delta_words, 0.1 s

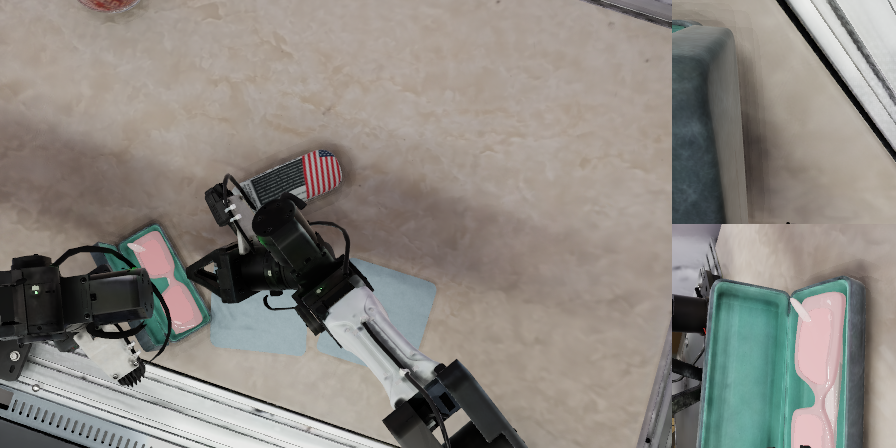R -182 1050 84, -89 46 0, 43 84 32, 9. L -303 1049 33, 1 100 1, -83 1 -55, 0. Camera 1125, 0 99 14, 100 0 0

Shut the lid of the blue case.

R right 2 down 2 near 3 tipnear 1 ccw 2 open 1 L open 1
